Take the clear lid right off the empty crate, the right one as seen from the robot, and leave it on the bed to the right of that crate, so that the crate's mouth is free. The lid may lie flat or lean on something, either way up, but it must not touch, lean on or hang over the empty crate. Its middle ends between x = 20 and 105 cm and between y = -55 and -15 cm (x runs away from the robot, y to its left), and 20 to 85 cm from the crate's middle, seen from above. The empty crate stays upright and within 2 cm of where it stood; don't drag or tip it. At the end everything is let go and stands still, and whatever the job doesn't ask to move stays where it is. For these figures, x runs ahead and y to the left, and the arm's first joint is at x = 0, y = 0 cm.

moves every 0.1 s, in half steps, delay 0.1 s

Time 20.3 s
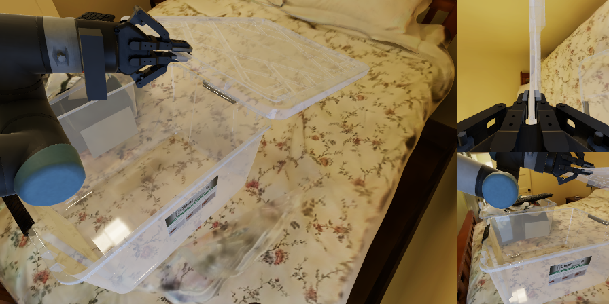C551 R488566363587528540479595479007

R749532551502500502493
R703532539
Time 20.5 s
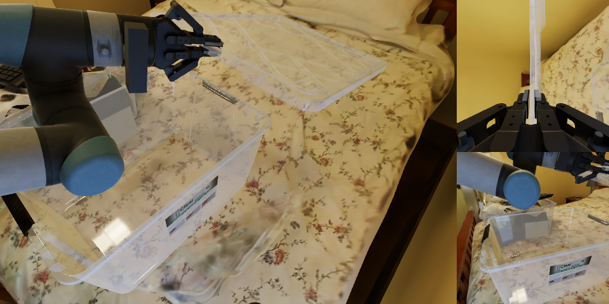C551 R501566367587528540479595479007

R730544531
R748560519502500500493
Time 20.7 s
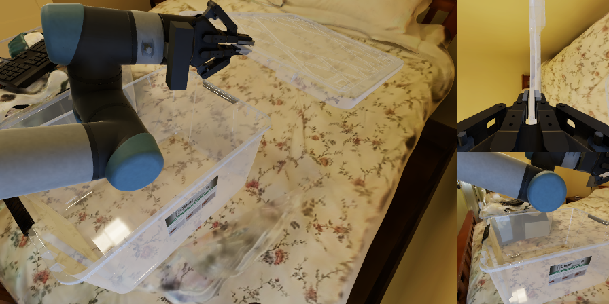C551 R514568369587528540478596480007

R698554510
R718568501
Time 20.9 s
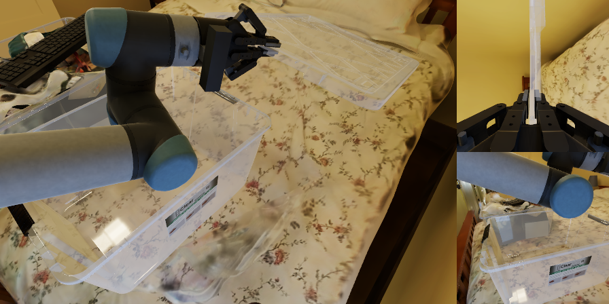C551 R528571371587528540478596480007

R722580487502498500493
R731592476
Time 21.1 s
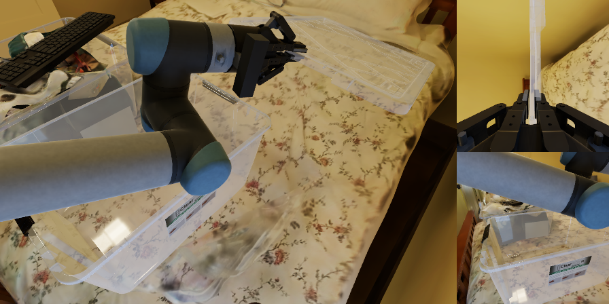C551 R540574371587527540479596481007

R725600465
R701598458
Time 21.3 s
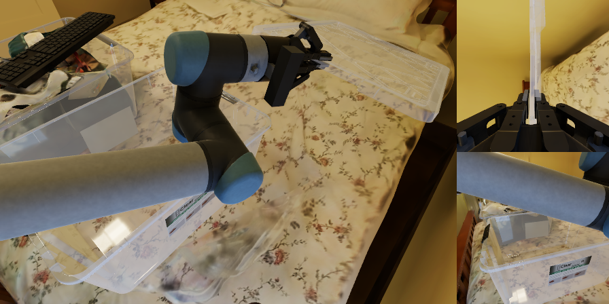C551 R554579370587527541479596481007

R665588459
R622570466
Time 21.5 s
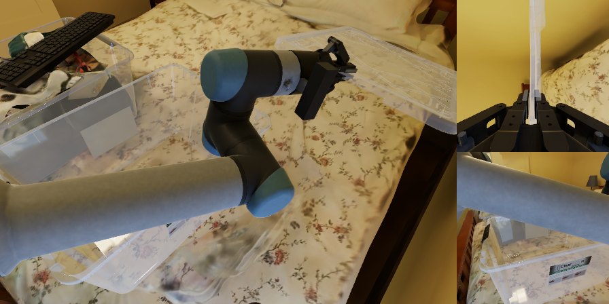C551 R566584367587527541479596481007

R580550474
R547534484
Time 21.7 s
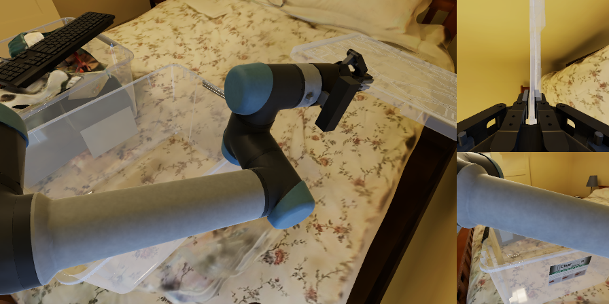C551 R572588365587527541479596481007

R526524489
R513516494
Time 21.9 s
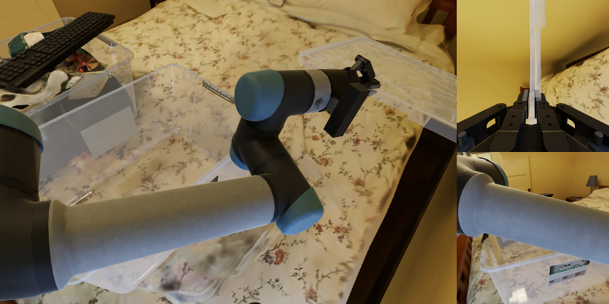C551 R575589365587527541479596481007

R509514495
R506512497
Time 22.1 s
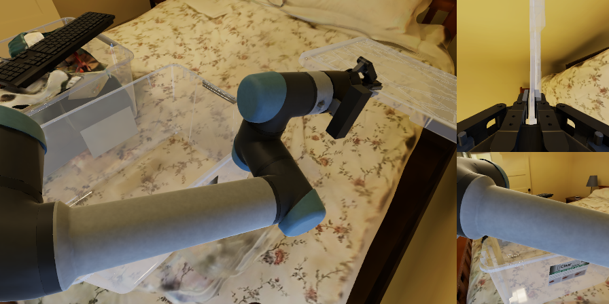C551 R575589364587527541479596481007

R504510497
R502508498
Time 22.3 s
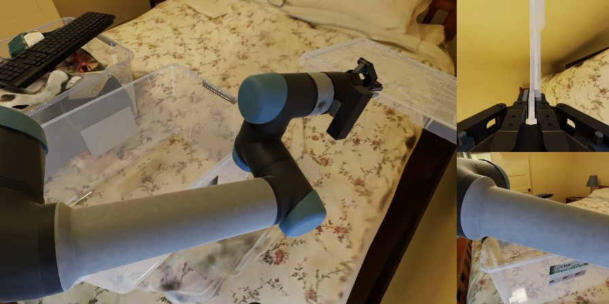C551 R575590364587527541479596481007

R502504500
R500502500
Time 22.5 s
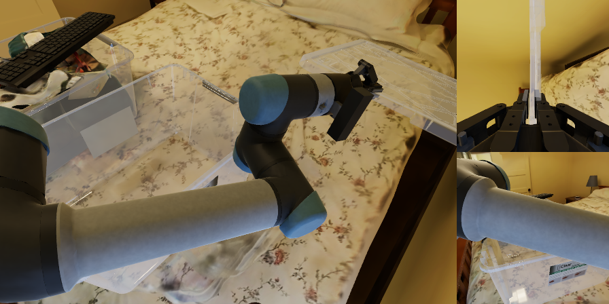C551 R576591364587528541479596481007

hold
hold
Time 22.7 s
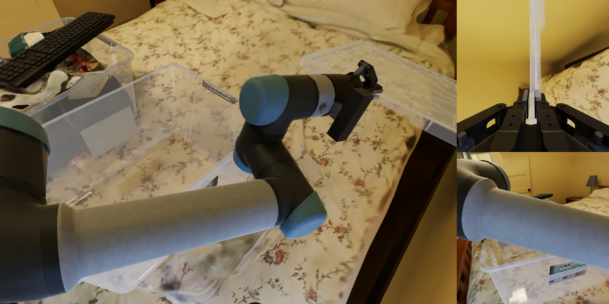C551 R576591364587528541478596481007

hold
R499510492502498498493
R501540466503496496493
R498582427503490494493
R489626386501484492493
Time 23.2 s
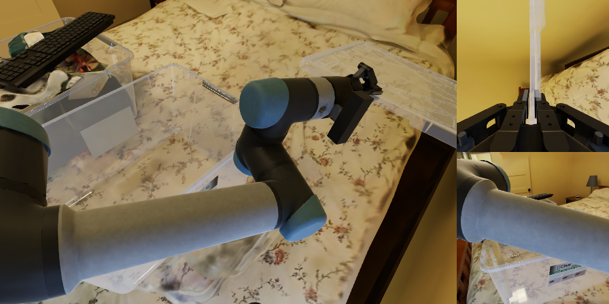C551 R576593362587527542479596481007

R469660351501480490493
R444672331500476488493
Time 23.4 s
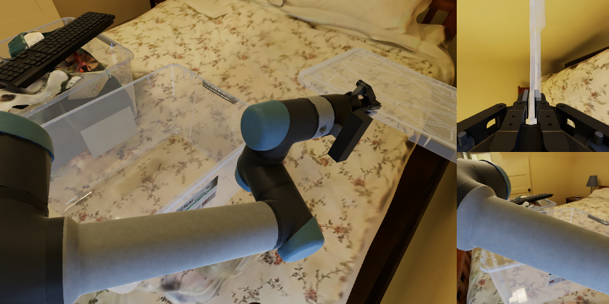C551 R576602355585526545481596481007

R420664328500476486493
R408638343500478486493
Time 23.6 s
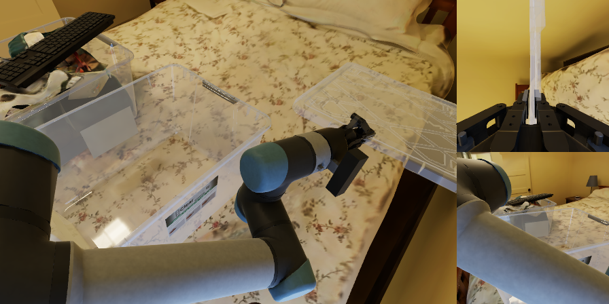C551 R573614344583524550484597480007

R415600378500484488493
R438560419501488490493
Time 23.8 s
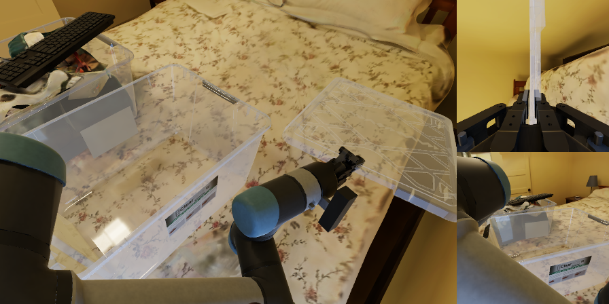C551 R567623335582522553488597479007

R460528452501494494493
R477508475
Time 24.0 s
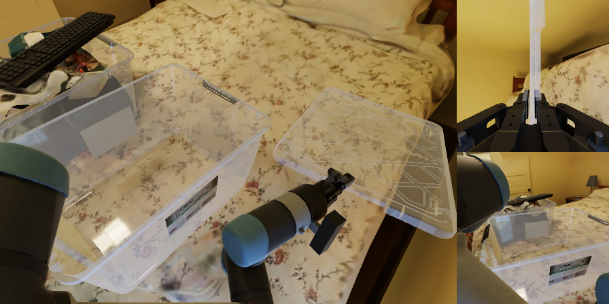C551 R564627331581520555490597479007

R487498488
R493492495
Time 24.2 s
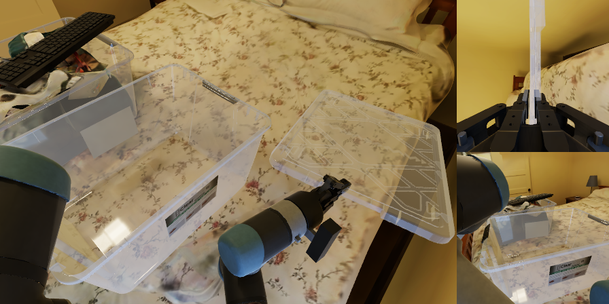C551 R563628329581520555490597479007

R496490497
R498488500
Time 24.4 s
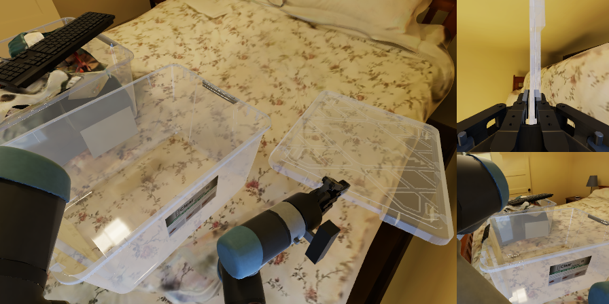C551 R562628329581520556490597479007

R500490500
R500494500
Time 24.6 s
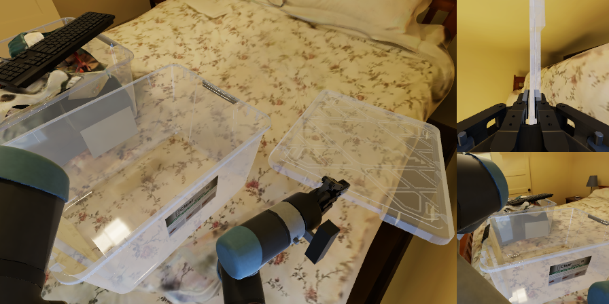C551 R562627329581519556491597479007

hold
hold
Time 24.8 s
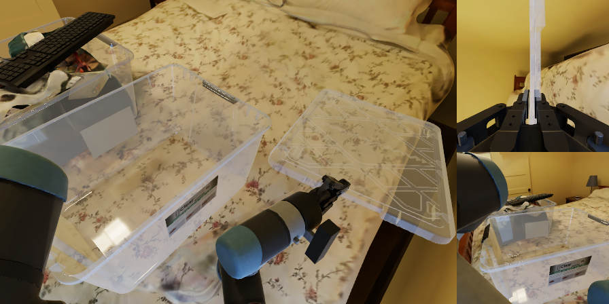C551 R562626329581519556491597479007

hold
hold
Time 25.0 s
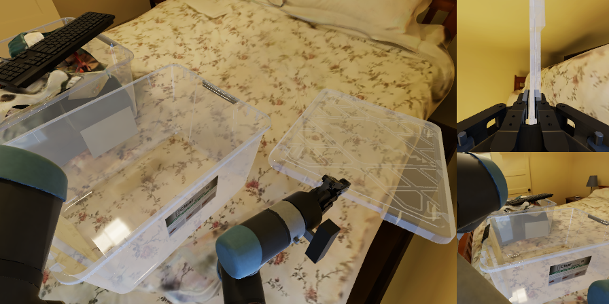C551 R562626329581519556491597479007

R500514500
R498526500498498502493
R496538499498496502493
R494550499
R494558499498494502493
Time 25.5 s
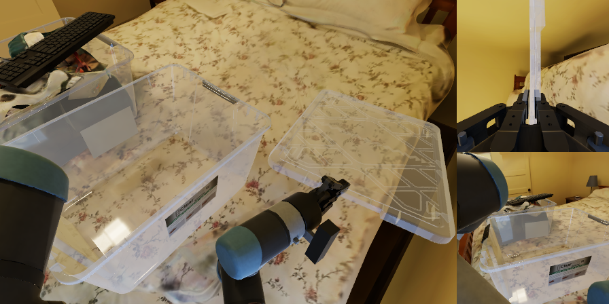C551 R562628329580519556491597479007

R494560499497494504493
R494562499497494504493
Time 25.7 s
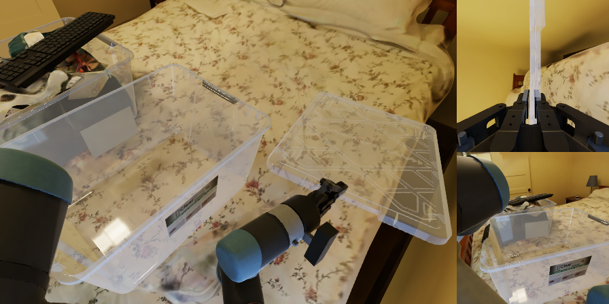C551 R562630329580520557492597478007

R494558499497496506517
R496556499495498509517
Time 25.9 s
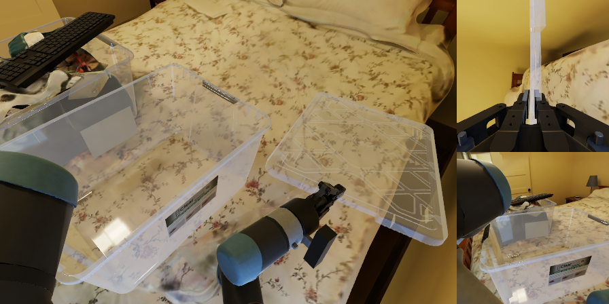C551 R561633329579520558491597478006

R498558500492498515532
R498562500487500520532
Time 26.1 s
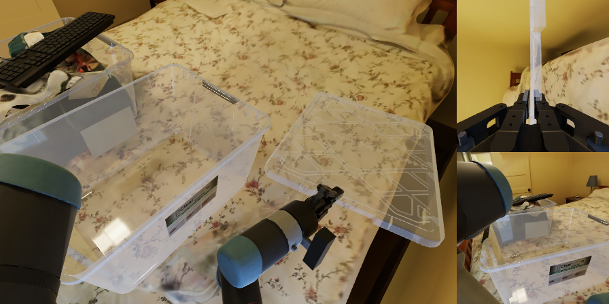C551 R561635329579522558490597477013

R500564500485500522525
R500562502485500522526
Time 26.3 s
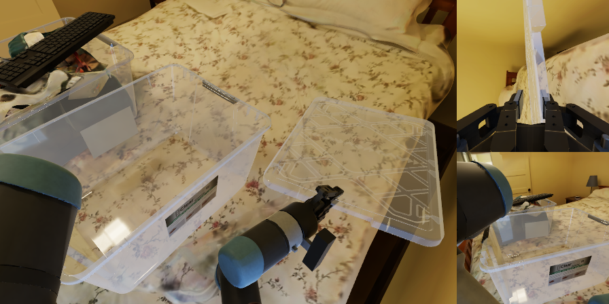C551 R561639329578527557486596474034

R501560504483500524516
R501558506483500524512
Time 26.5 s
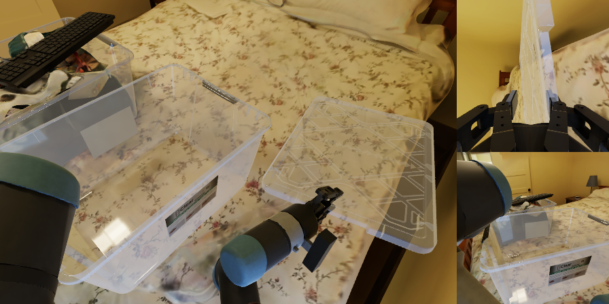C551 R561642328576532556482594471038

R501552506485500522512
R501552506485498520509
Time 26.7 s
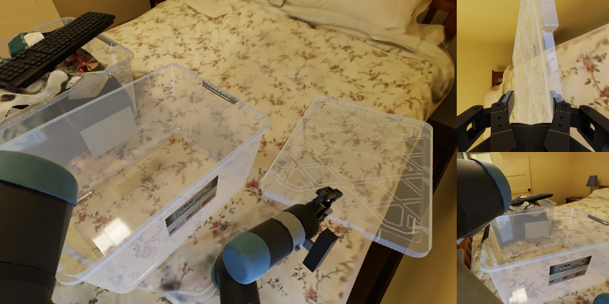C551 R562645328575538555477592468050

R501550506485498520506
R501552506485498520506
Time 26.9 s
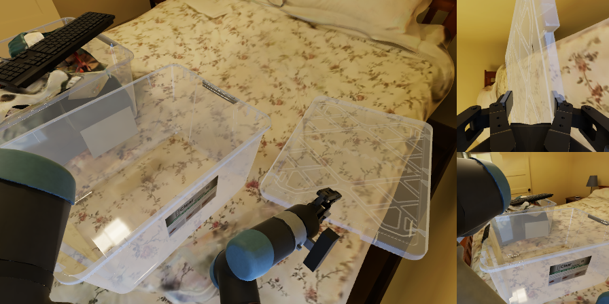C551 R562648329573542554474590465050

R501552506485500520506
R501540506490500515500
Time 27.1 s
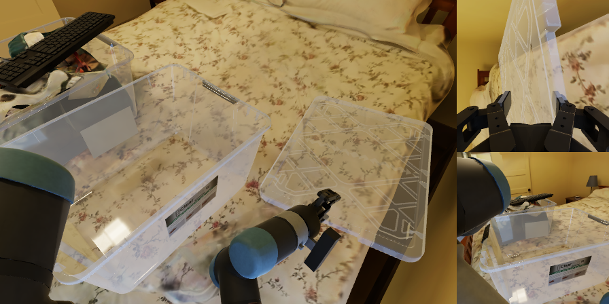C551 R562651329571547553470588462056

R499540506490500513500
R499542504492500511500
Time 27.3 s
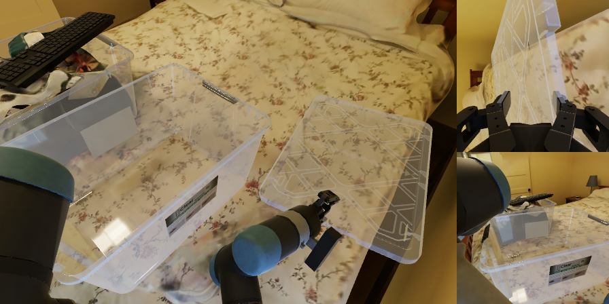C551 R562654329570550551467586461056

R499548504492500511500
R499550504492500511500
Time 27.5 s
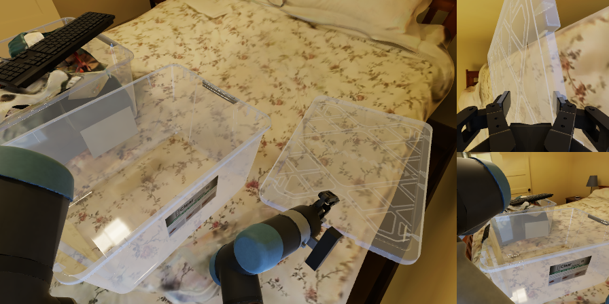C551 R562655329569552551466585459056

R499556504492500511500
R497560504493498509500
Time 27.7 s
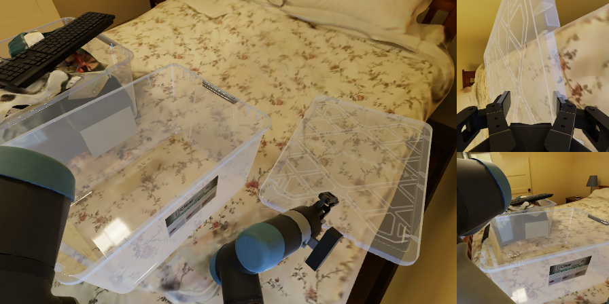C551 R562657329568554550464584458056

R497556504495498509500
R488546496497498506500
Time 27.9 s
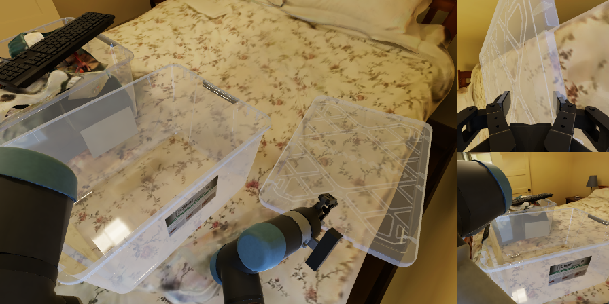C551 R562660329567556549463582457056

R480536487
R470528480
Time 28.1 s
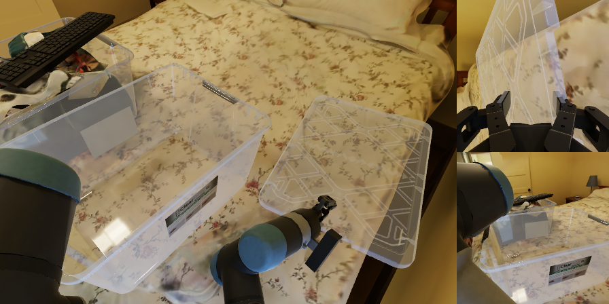C551 R562661328566556549463582456056

R469522476
R467512471
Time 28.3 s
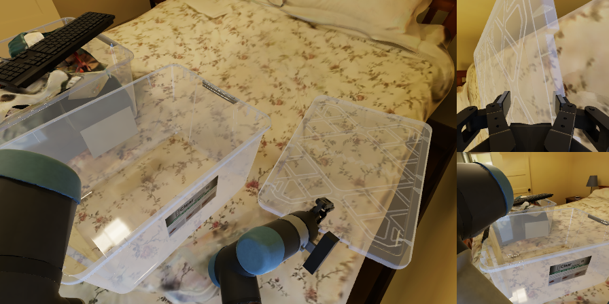C551 R560663327566557549462582456056

R466506469
R466500469
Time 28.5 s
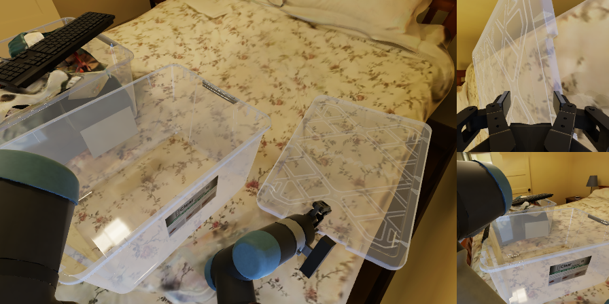C551 R558663325566557549462582456056

R466498469
R467480471500500502521
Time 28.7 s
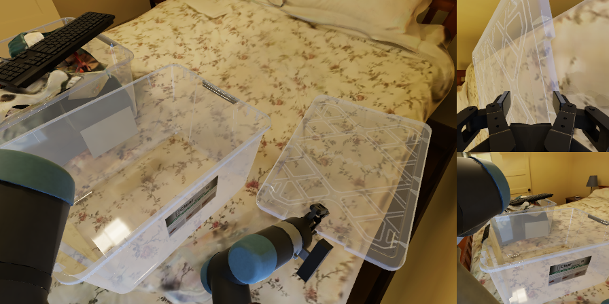C551 R556663323566557549462582456056

R469462472500500502521
R478440481500500502529
